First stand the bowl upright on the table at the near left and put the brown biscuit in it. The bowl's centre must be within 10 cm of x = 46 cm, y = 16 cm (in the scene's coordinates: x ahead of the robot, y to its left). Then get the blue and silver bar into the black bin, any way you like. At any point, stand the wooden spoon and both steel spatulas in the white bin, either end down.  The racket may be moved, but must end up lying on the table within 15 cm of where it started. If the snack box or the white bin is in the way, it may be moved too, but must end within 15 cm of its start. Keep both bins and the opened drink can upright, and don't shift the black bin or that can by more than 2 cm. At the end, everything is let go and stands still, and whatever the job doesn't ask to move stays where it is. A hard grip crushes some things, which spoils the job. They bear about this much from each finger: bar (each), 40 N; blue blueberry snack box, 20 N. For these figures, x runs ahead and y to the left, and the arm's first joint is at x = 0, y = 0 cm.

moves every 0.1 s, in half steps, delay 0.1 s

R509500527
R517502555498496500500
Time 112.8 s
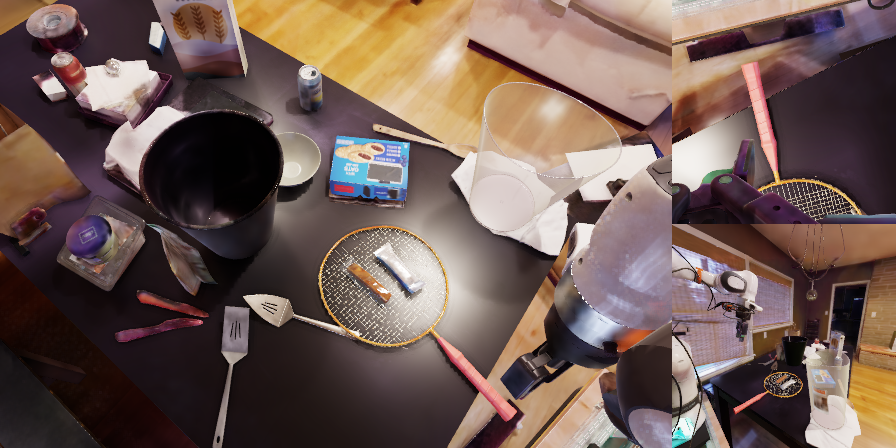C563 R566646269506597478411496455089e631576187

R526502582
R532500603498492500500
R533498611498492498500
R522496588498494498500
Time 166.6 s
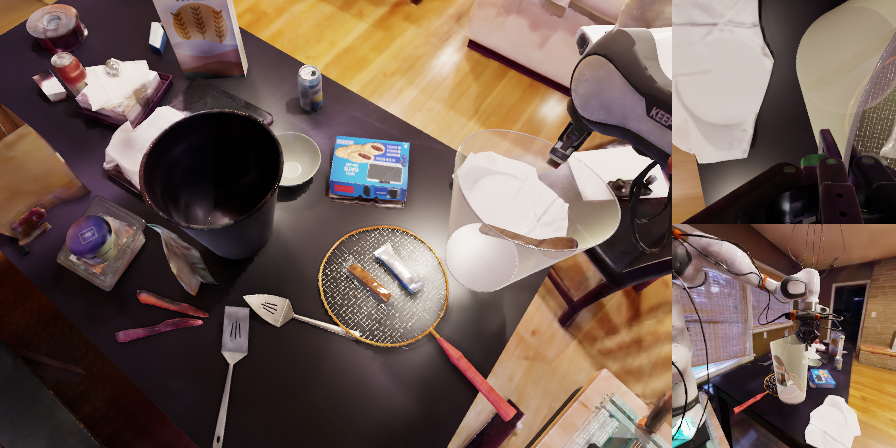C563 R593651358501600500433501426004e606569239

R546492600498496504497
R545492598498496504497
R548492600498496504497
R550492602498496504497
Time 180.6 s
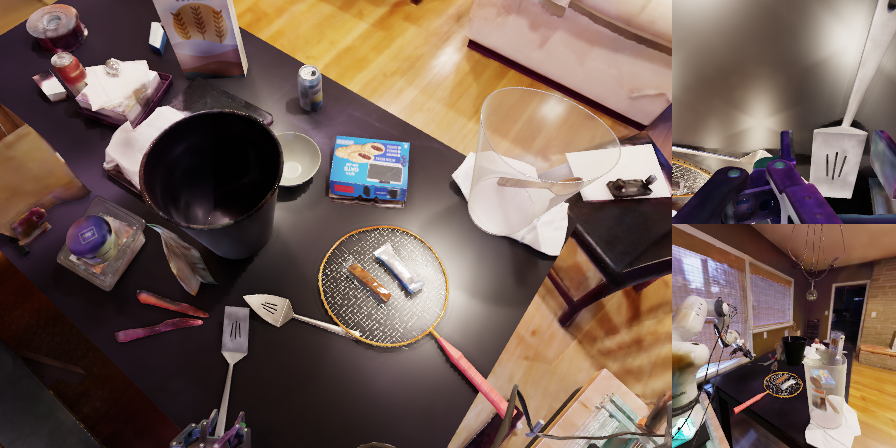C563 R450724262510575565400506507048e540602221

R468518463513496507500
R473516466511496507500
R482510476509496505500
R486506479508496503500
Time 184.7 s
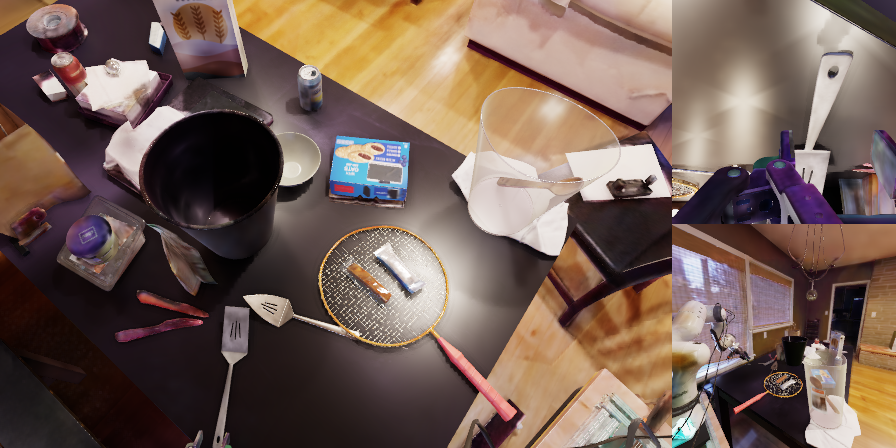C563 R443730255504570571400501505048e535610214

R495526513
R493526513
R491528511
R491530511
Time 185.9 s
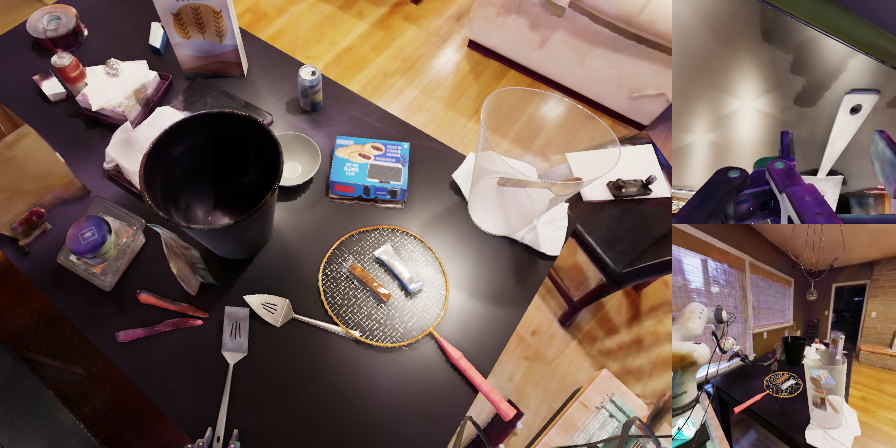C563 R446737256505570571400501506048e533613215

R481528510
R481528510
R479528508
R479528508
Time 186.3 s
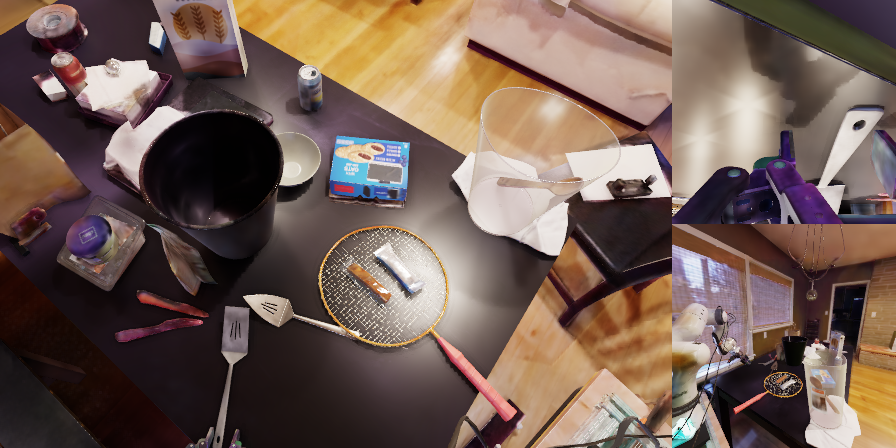C563 R446739256505570571400501506048e533615215

R479528508
R500500500500500500500
R500500500
hold
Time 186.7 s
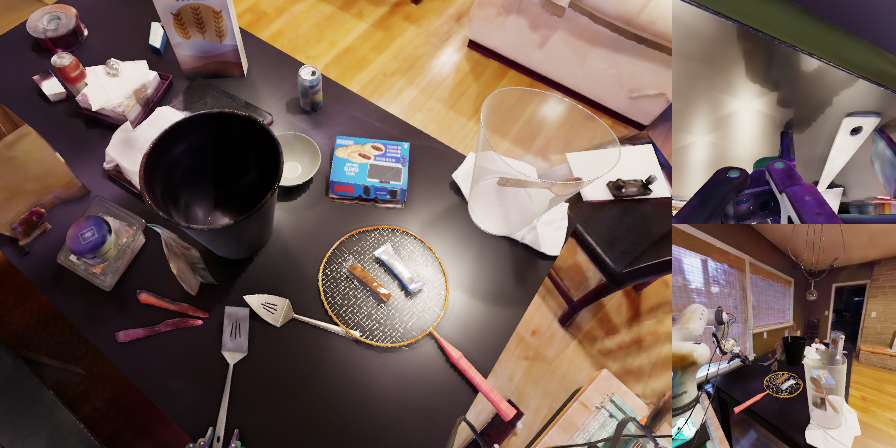C563 R445740256505570571400501506048e532616215

hold
R500500500500500500460
R500500500500500500460
R500500500500500500460
R502502500500500500464
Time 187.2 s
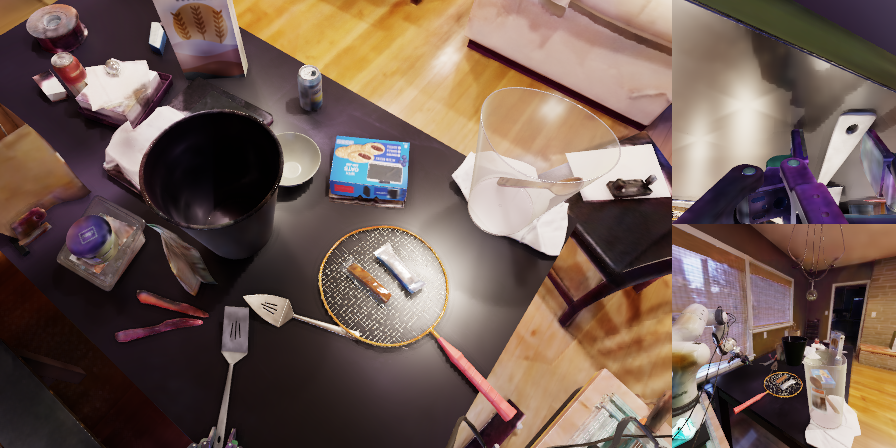C563 R445740256505570571400501506031e533615215

R502504502500500500474
R502504502500500500483
R502504502500500500483
R502504502500500500483
R502504500
R502504500
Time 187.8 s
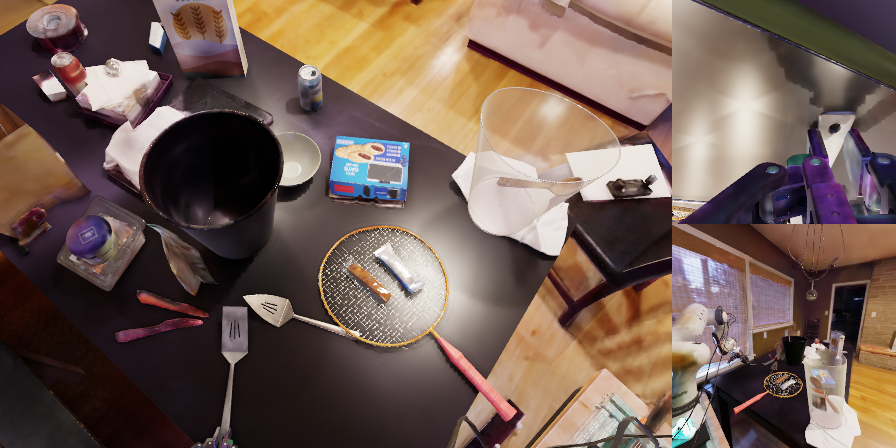C563 R445740256505570571400501506017e533615215

R502504500
R502504500
R502504500
R502504500
R502504500
R502504500
R502504500
R502504500
R502504500
R502504500
R509476505496504496490
R517450508491506493490
R530406515485508487490
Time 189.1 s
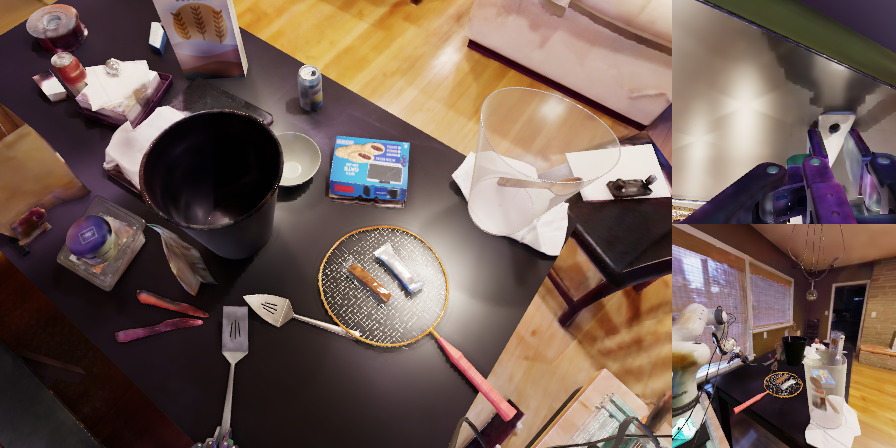C563 R446739256505570571400501506017e533614215

R538364520480508482490
R546334522476510480490
R539366510482506484490
R545366508480506482490
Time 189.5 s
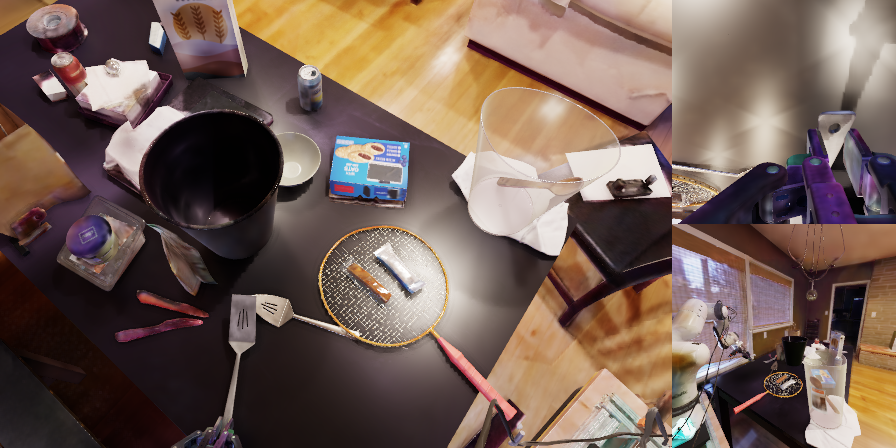C563 R449725260512576564401506511017e538605219

R553370509478506480490
R560358514476506476490
R565346526472504479490
R569340532470504479490
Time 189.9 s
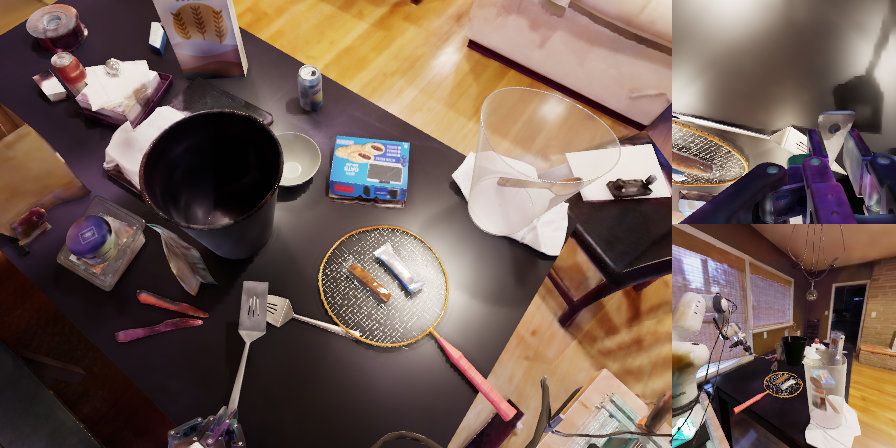C563 R455707264520580556402515514017e546595222

R576346539470502479490
R580352543468500481490
R587364548468498483490
R589370552466496483490
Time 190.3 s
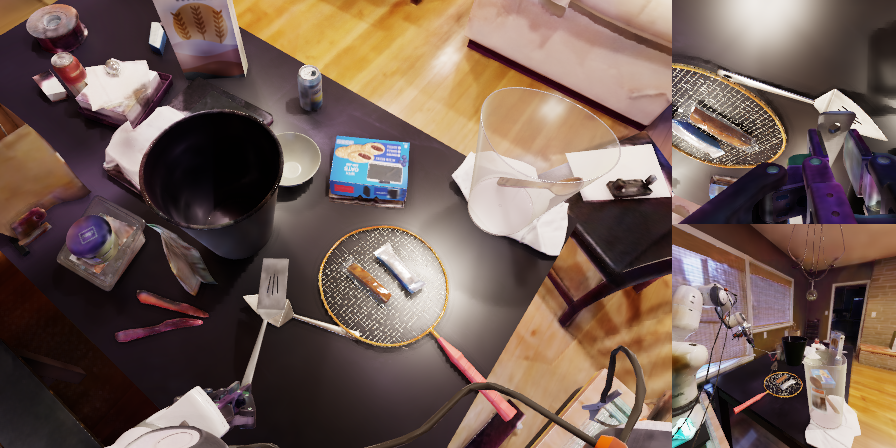C563 R464686272528585543404525514017e556585227

R596378557466494485490
R596384561465492487490
R590402558469492489490
R581418553471490491490
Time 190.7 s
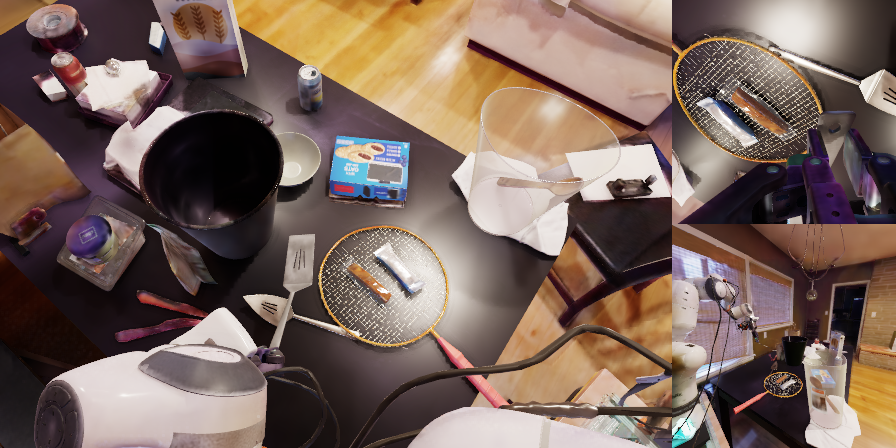C563 R477670283533589530406532509017e566579231

R573430545473490493490
R553448525479492494490
R551450525481492494490
R555448529481492494490
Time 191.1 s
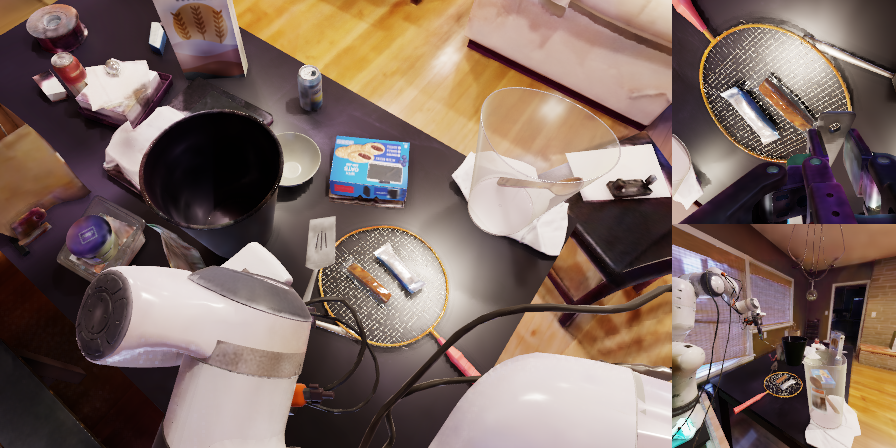C563 R487662292534592521406534503017e572576233

R562442538477490494490
R549446531482492496490
R549442533482492498490
R551438533482490498490
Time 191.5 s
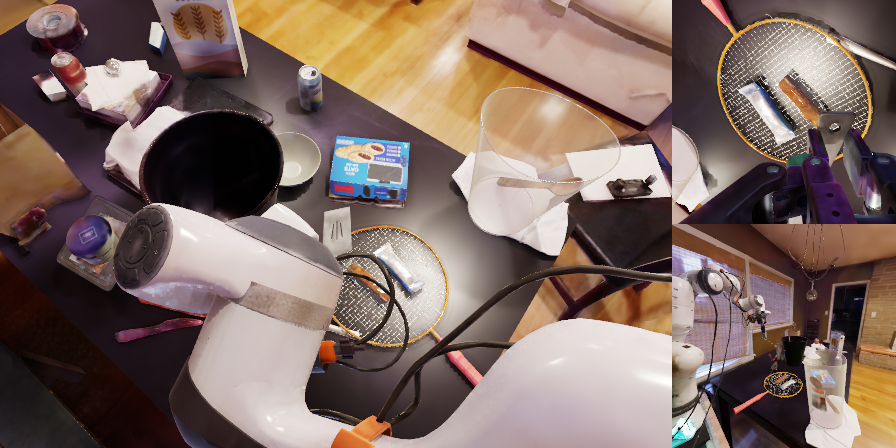C563 R495658299535592515407536498017e576574234

R556432539480490496490
R543440530484492498490
R556428541480490498490
R569416552478486500490
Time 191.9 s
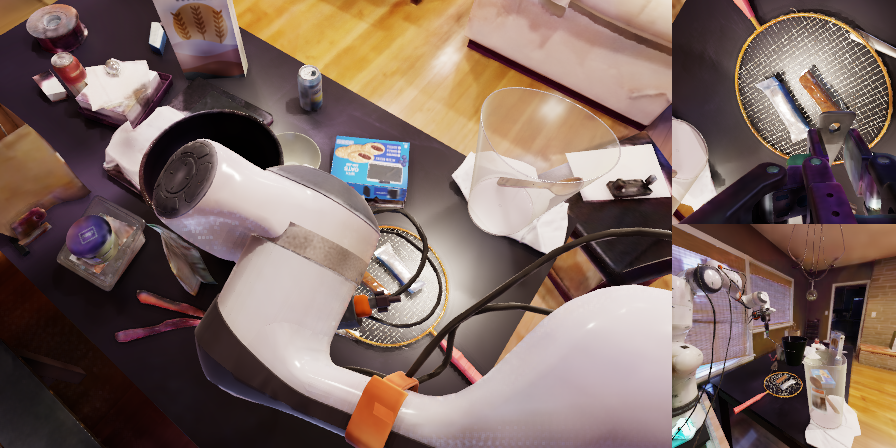C563 R503652305536593510407536493017e579573236

R586402562476484500490
R597392569476484502490
R599388565476482504490
R598386561478480506490
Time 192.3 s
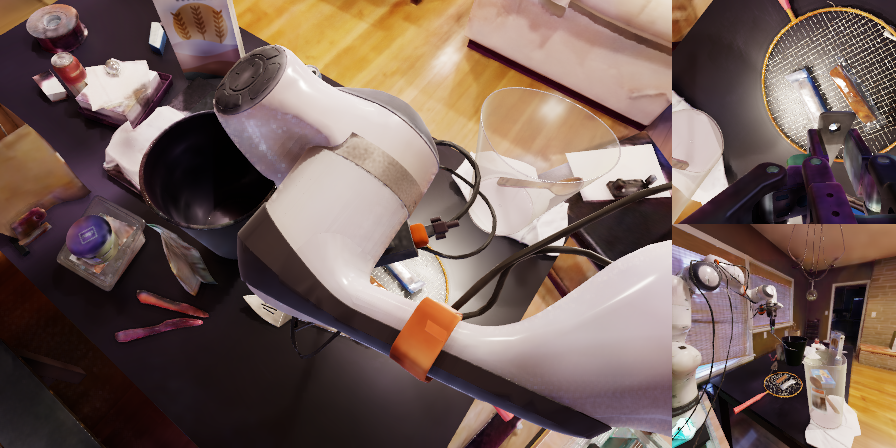C563 R517642316535594503408535484017e583572237

R596386555481478508490
R595386553483478510490
R595386549485478511490
R597386547487476513490
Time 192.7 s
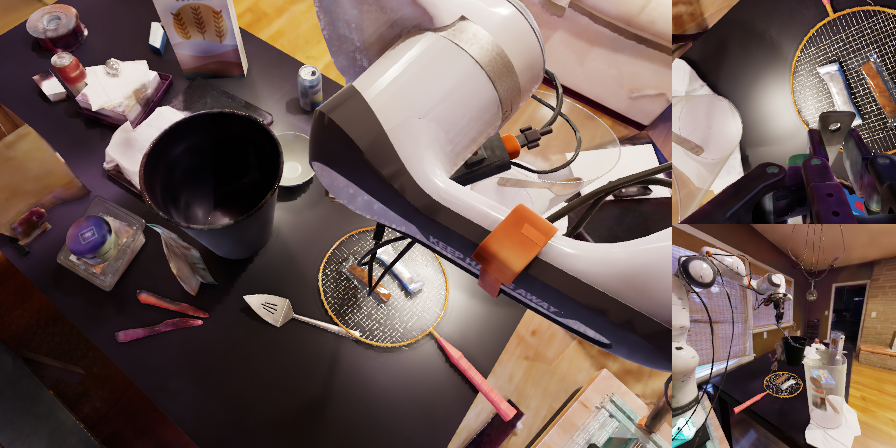C563 R533628327531595499408529474017e589571238

R601390547487476513490
R605394544487474513490
R596410537487476511490
R585424532489478509490
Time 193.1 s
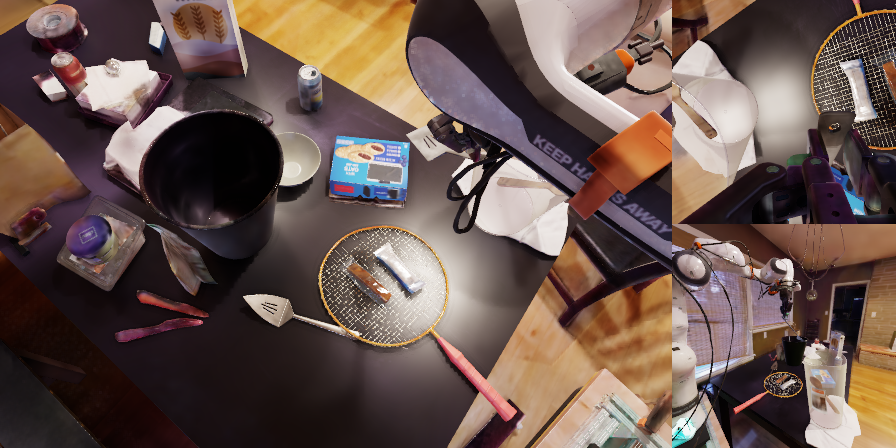C563 R550615336525597497410522463017e594570239

R575436527489480507490
R548452516492484505490
R550458517492484505490
R556462519490484505490
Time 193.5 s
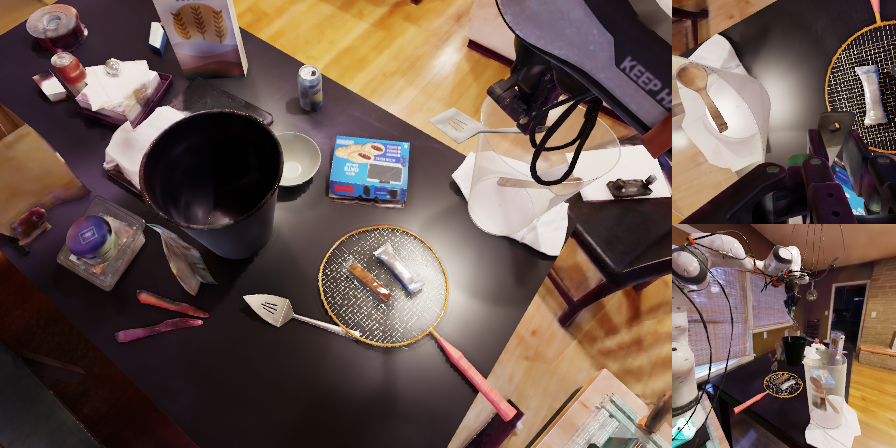C563 R563609341521598496412517456017e597570240

R570460521491482507490
R556464519490486505490
R558468519492486505490
R560474520490484505490
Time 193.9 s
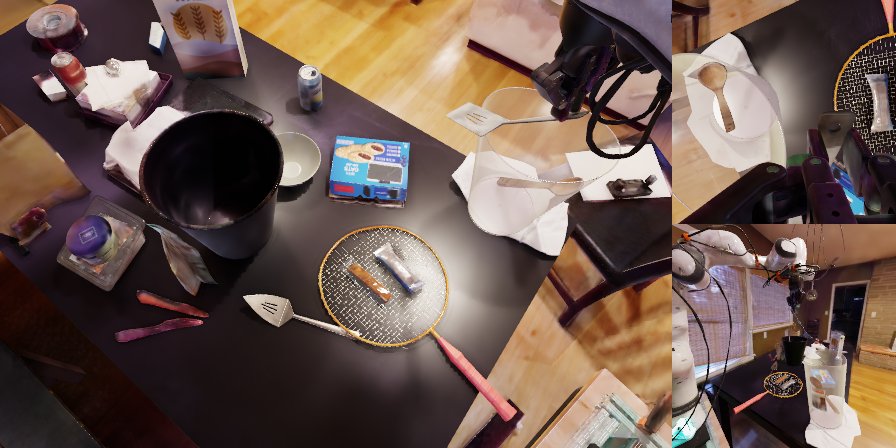C563 R574606344518598494414513451017e598570241

R571476523490482505490
R556478519492484503490
R558480519492484503490
R560482518492484503490
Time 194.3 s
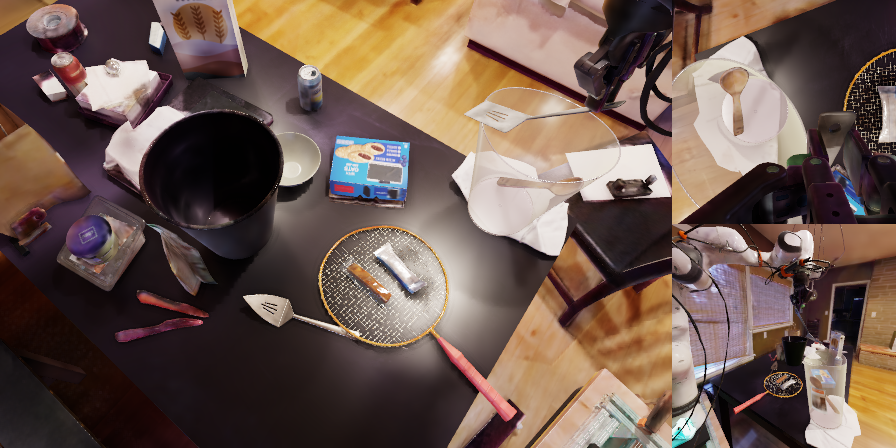C563 R586606347517598493417510445017e600570243

R570484521490482505490
R556484517492486505490
R558488519492484505490
R560490520492484503490
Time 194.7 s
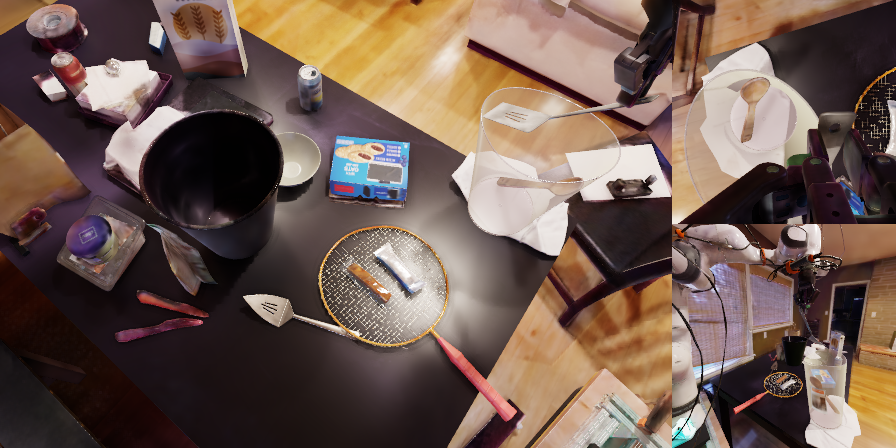C563 R597607350515598491420507441017e602571244

R571492525490482503490
R554490523492484503490
R544510524490486501490
R536528525490486499490
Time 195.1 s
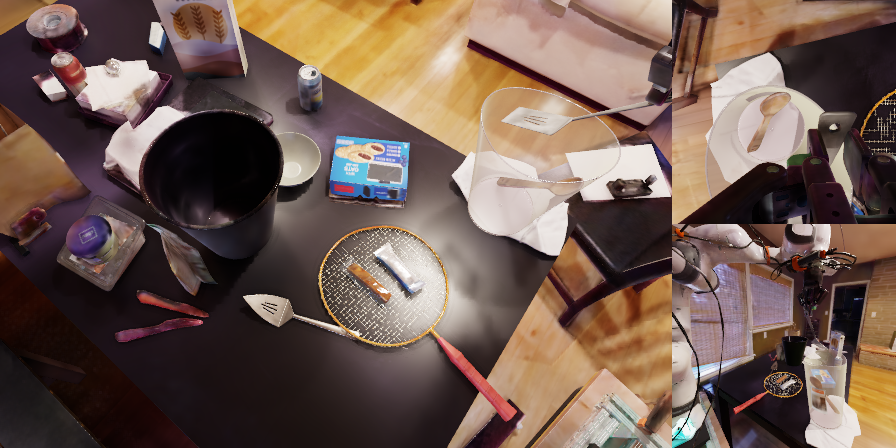C563 R608609352515598488423504436017e603572247

R537544529488486497490
R527534526492488499490
R510546525494492497490
R496558520493494495490
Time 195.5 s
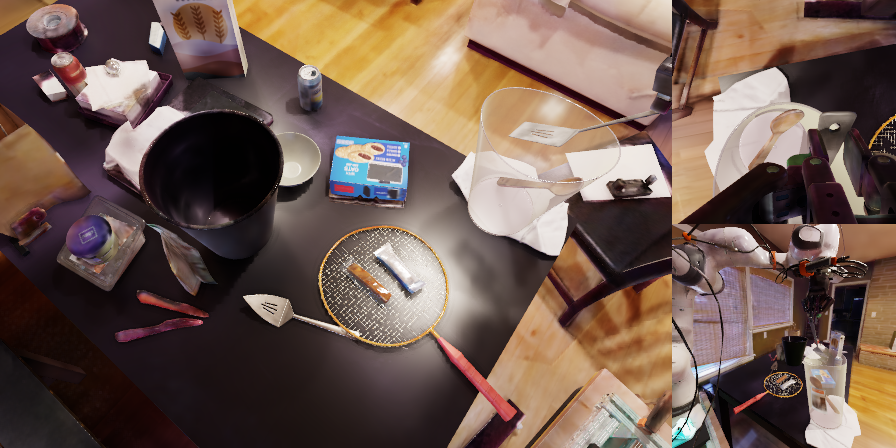C563 R614616355517597483426501433017e602573251

R488570519493494495490
R487554513493494495490
R483558514493496493490
R481562512493496491490
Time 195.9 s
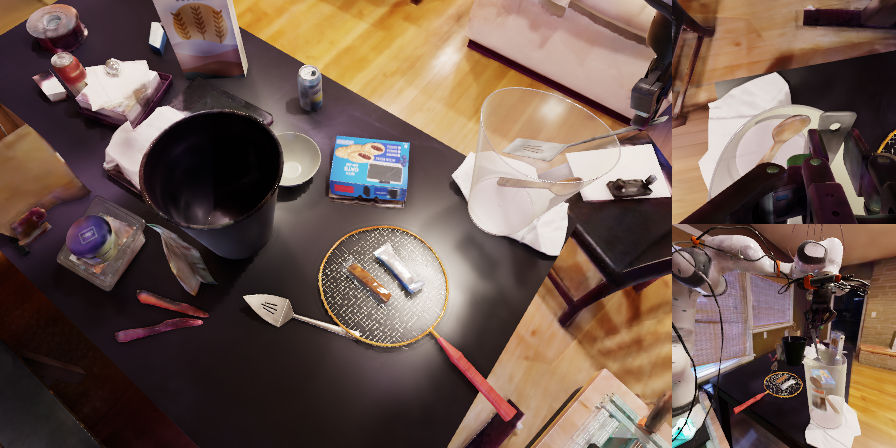C563 R614627357518596479426500432017e601575254

R479572514493498489490
R483554512495498488490
R483556514495498486490
R483560516495498486490
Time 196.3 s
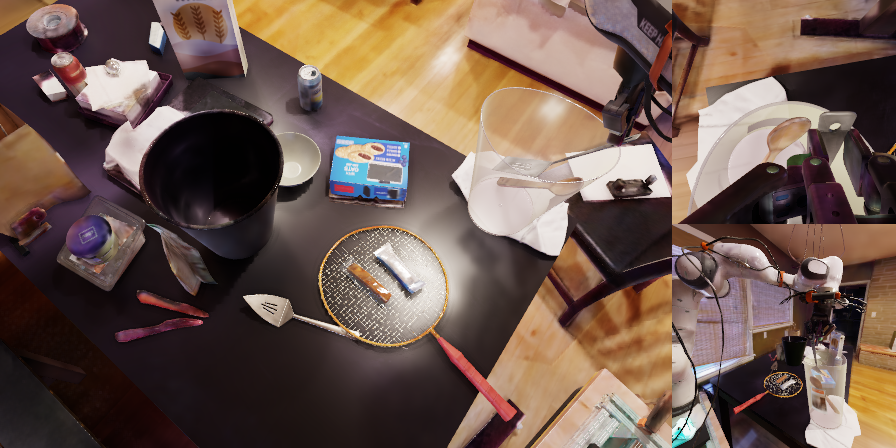C563 R612639358521595475427499432017e599576257

R484562518495500486490
R484570520491500485490
R484576524488500483490
R486558523491498485490
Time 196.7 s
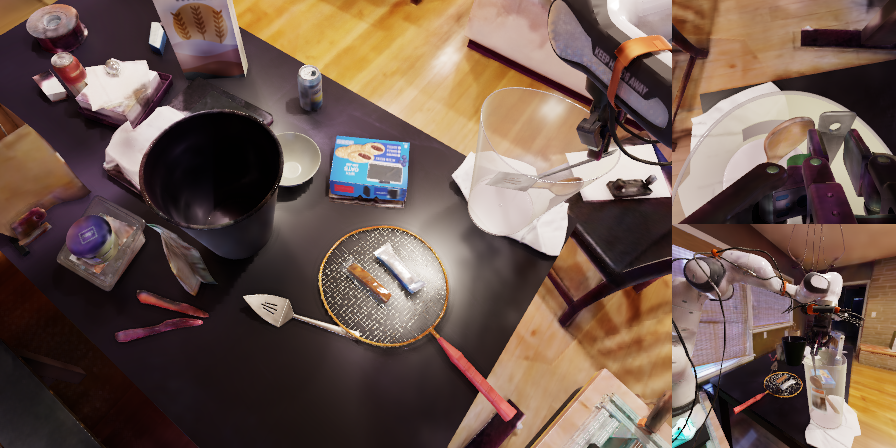C563 R611651359525592471426499433017e596579260

R487560527490498483490
R487556529490498483490
R487538529493498485490
R487536531493498485490
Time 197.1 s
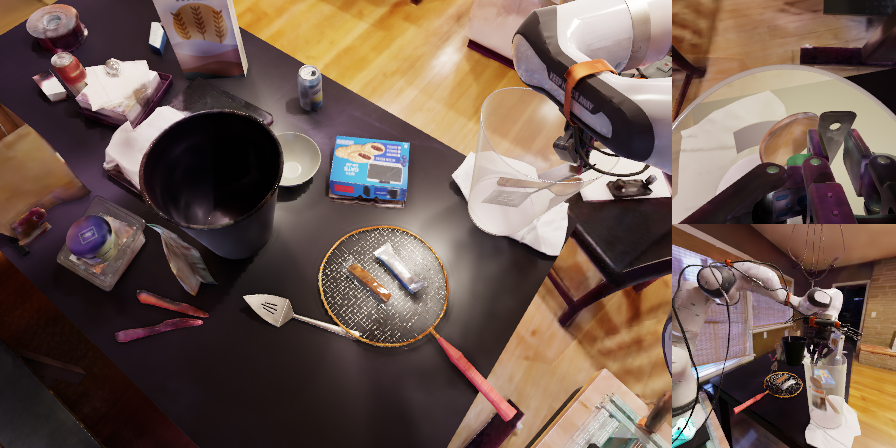C563 R609663360530589465426499433017e593583266

R487530531493498487490
R489526529495498486490
R489520527495498488490
R490510523495498490490
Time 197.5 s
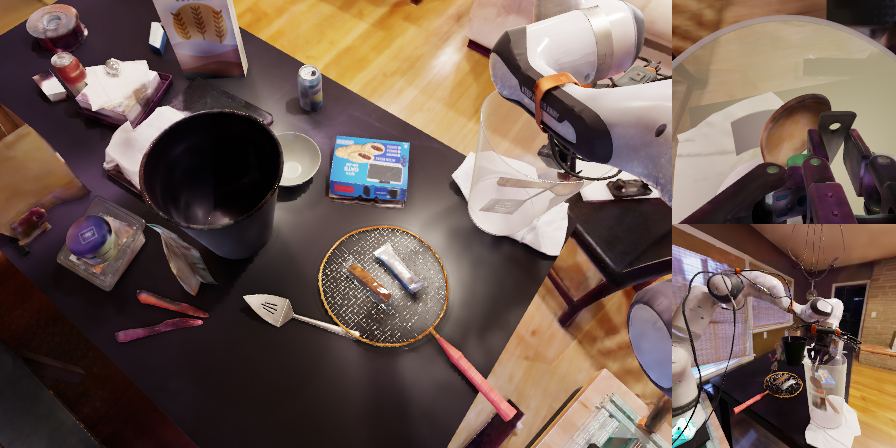C563 R608670362534586462426500433017e590588271

R490504523495498490490
R492500521495500492490
R492498517495500492490
R491498515495500492490
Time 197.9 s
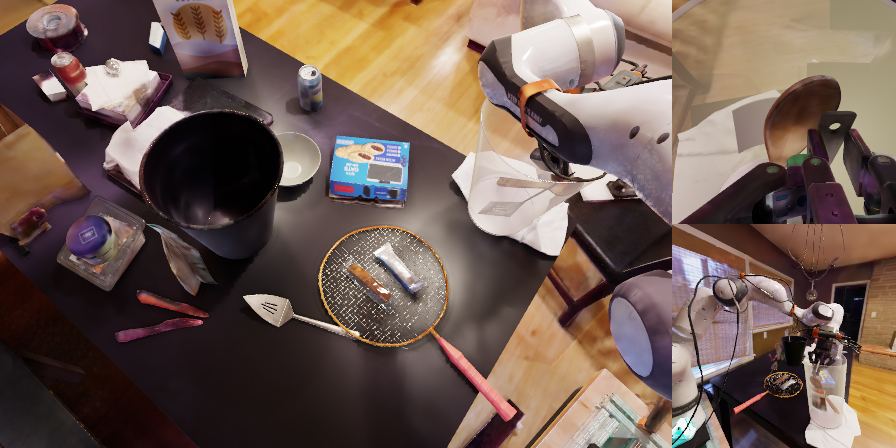C563 R608674364536585461426501433017e589591274

R491500513493500493490
R491498513493500493490
R491492511495500494490
R493488511495500494490
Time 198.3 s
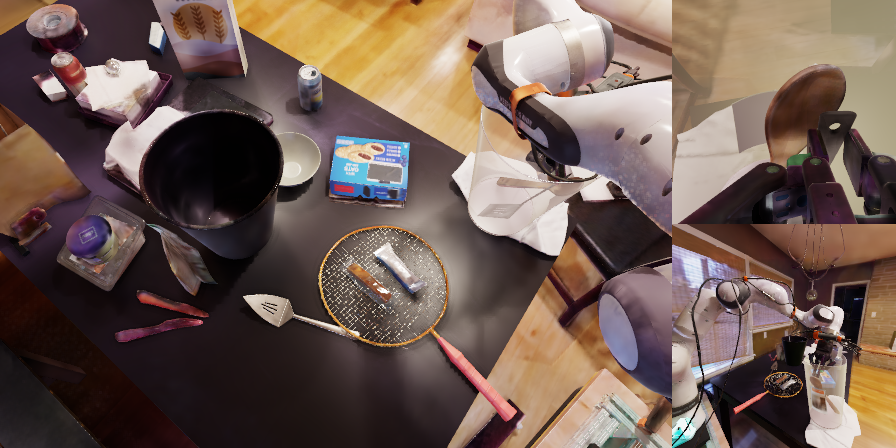C563 R608677365537584460426501433017e588593276

R493484509498500496519
R493482509498500496519
R493480507498500496519
R495484509498500496512
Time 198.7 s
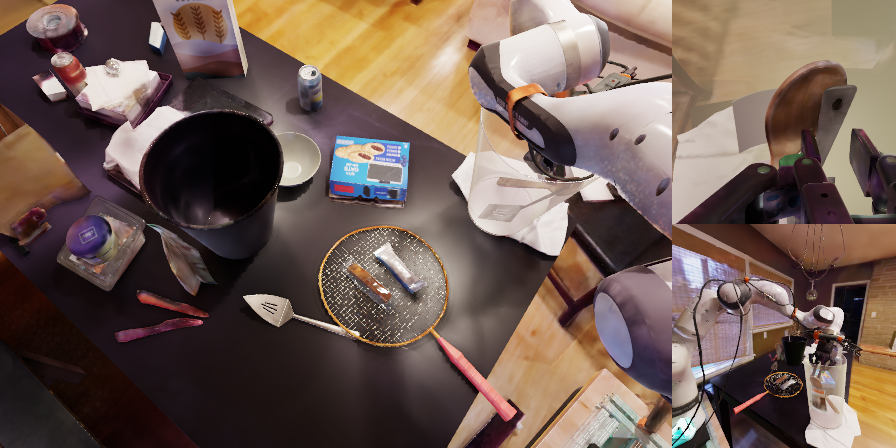C563 R607677365538583459426501433029e588594277

R495490509
R499496508
R499498506
hold
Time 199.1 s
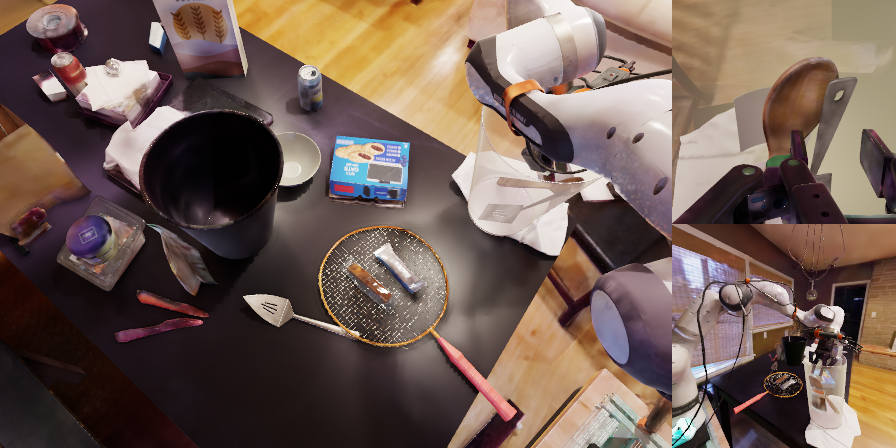C563 R607675366539582459426502433036e588595278

hold
hold
hold
hold
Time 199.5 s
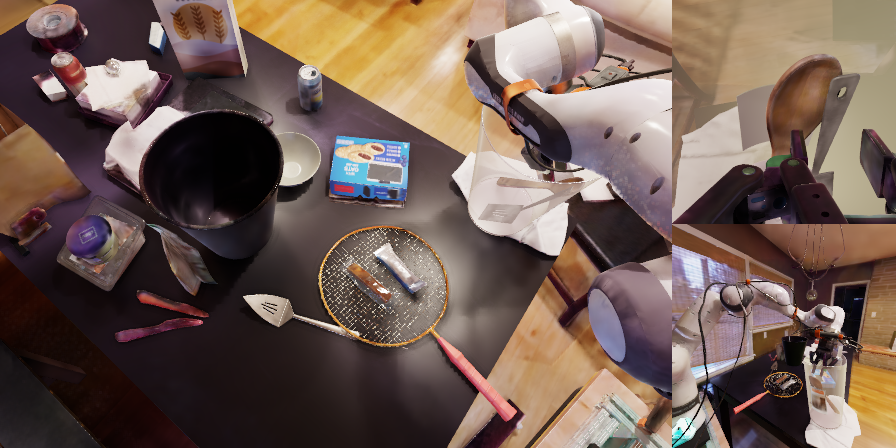C563 R607675366539582459426502433036e588596278

hold
hold
hold
hold
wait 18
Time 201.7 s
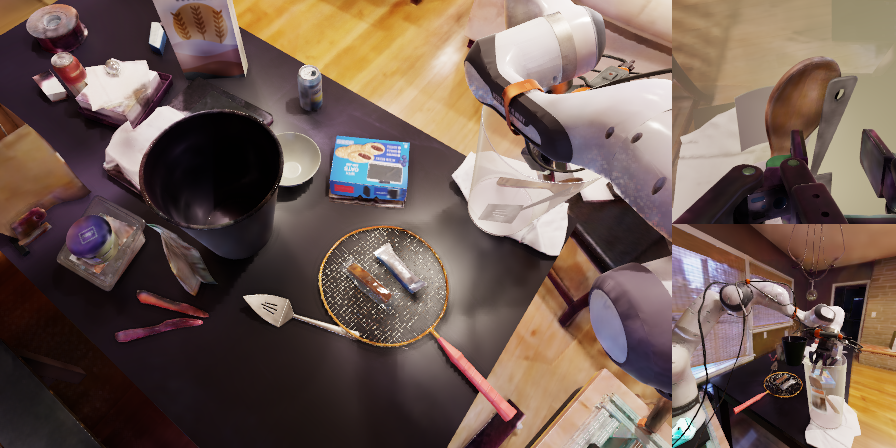C563 R607675366539582459426502433036e588595278

hold
R498474500502498502500
R496446498
R487404493505494506500
R479370488505492508500
R458380480509488511500
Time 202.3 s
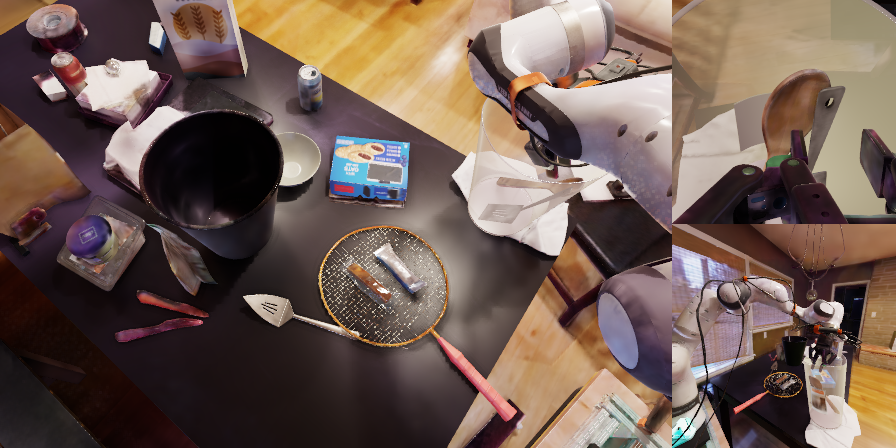C563 R606668365538583460426502433036e588593275

R441404473512486517500
R431434466512486519500
R424468457510486521500
R417492456512488523500
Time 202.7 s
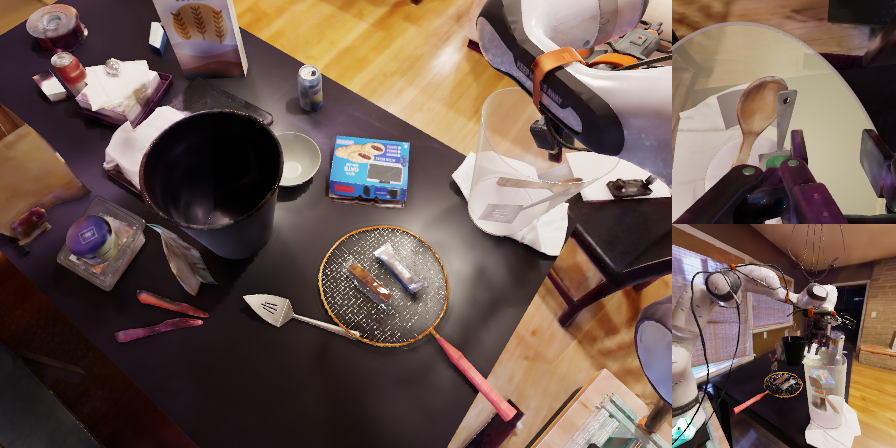C563 R597652361534588467430501429036e590585267

R413508454515490527500
R432514464512494521500
R432518462512494523500
R428522463513494527500
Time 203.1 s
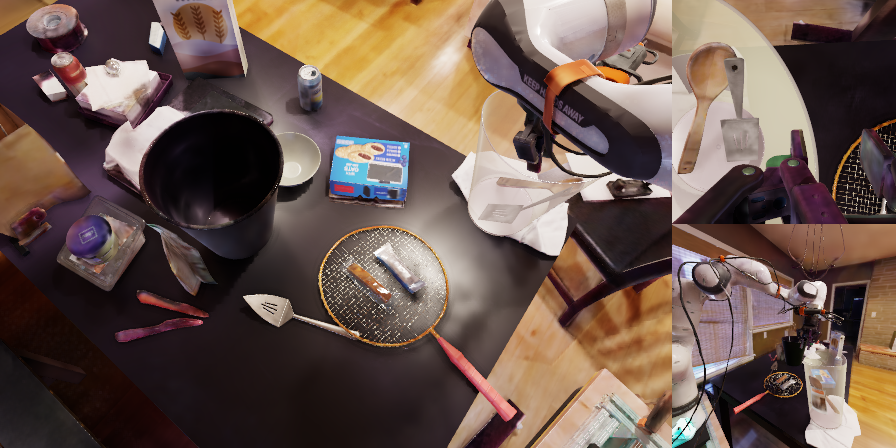C563 R586651355528592474435498424036e592578257

R418524460515494529500
R436518466512498523500
R434524466512496525500
R431532466513496527500
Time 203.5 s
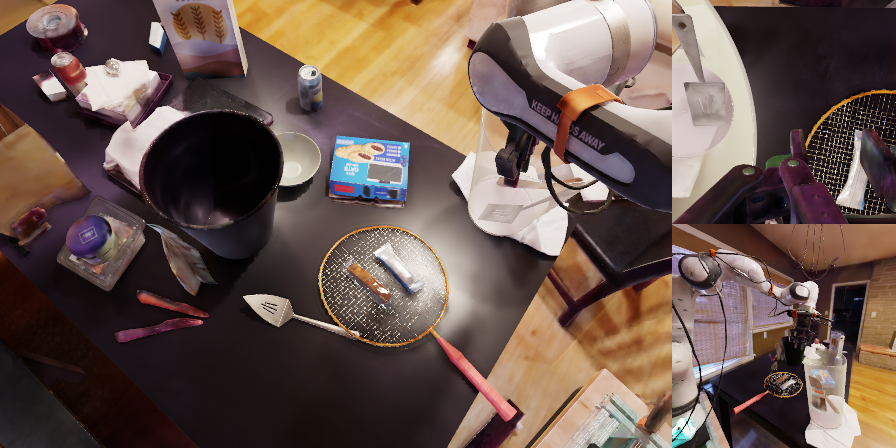C563 R575654350519596480439495421036e595573249

R424542465515494531500
R441534471510496525500
R443540471510496525500
R441546473511496527500
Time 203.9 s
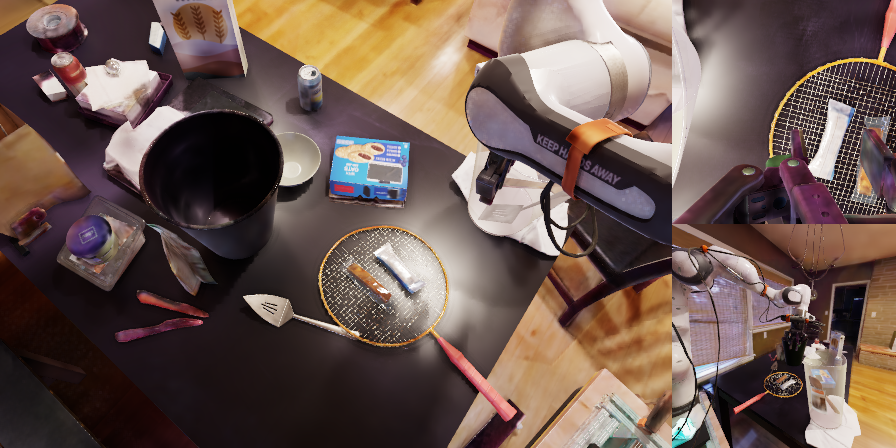C563 R566659345509598485443493418036e598571243

R435556474513494531500
R450544481510494525500
R452548480510492525500
R450550481511492527500
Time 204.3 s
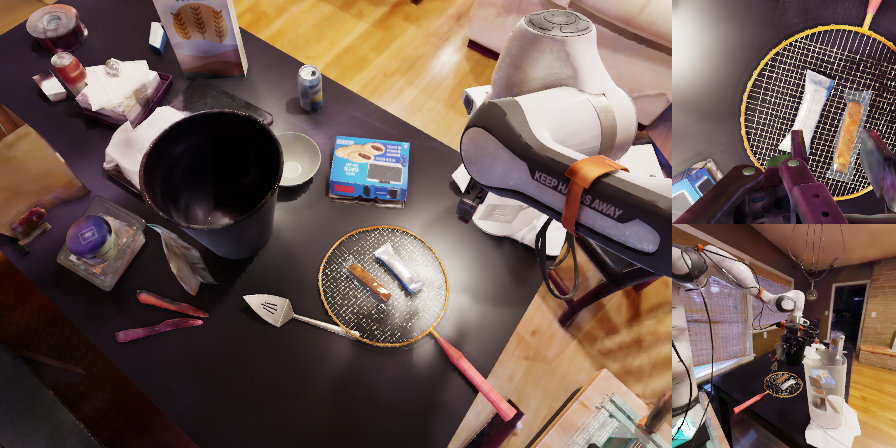C563 R557667340498599489446490417036e600569239

R442560479511490529500
R456546486510492523500
R454548486510492523500
R451548487511492527500
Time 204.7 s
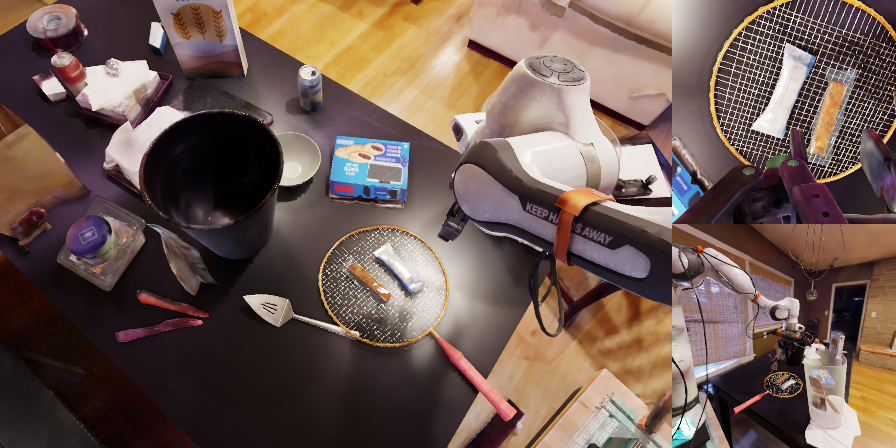C563 R550676336488599493451488414036e601568236

R442556483513492531500
R457542490510494523500
R455544488512494523500
R449546489512494523500
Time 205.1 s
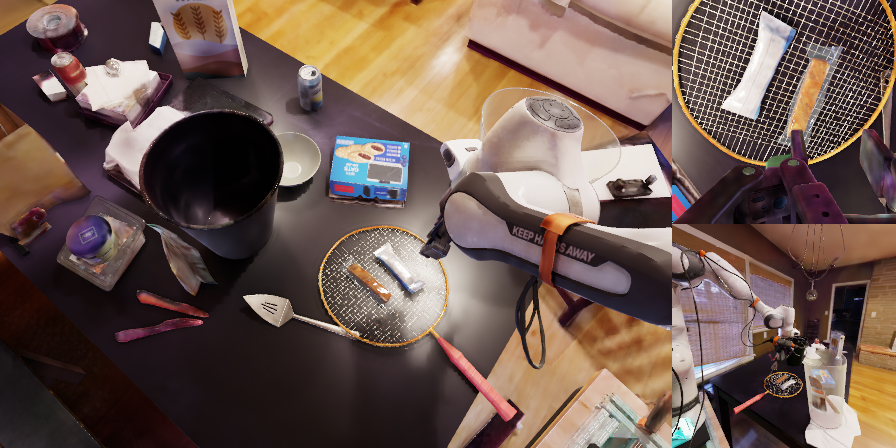C563 R542684331477597496456485411036e600568236

R440554486515494527500
R455542494512496521500
R455548494512496519500
R449550497514494519500
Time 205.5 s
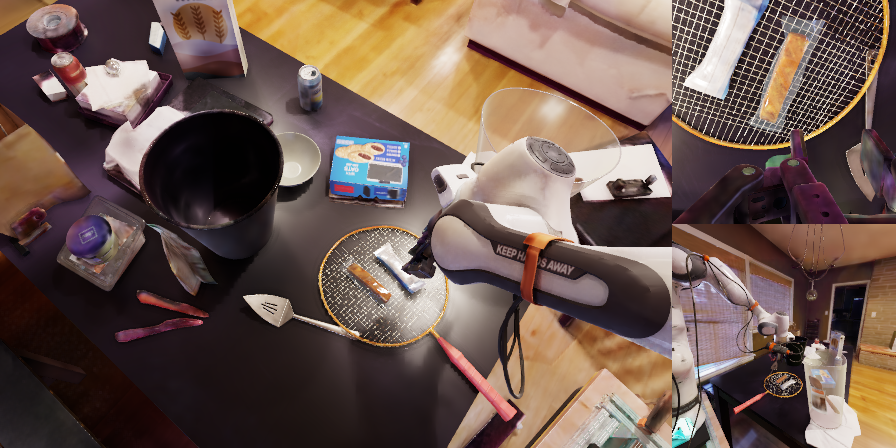C563 R535691326466594499461484409036e599568235

R439560496516494523500
R454550502513496515500
R454554502513496515500
R448554501515496515500
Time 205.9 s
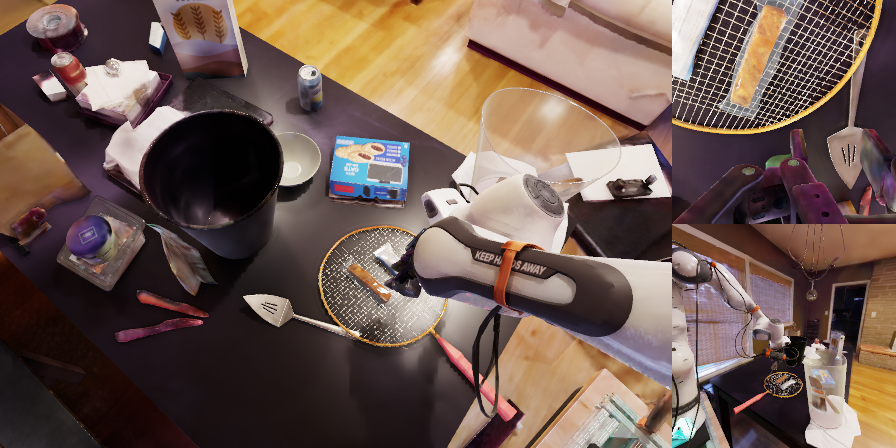C563 R527698321456590502465485408036e595569237

R438560498518496518500
R452550505513498513500
R452556503515498511500
R446556505515500513500
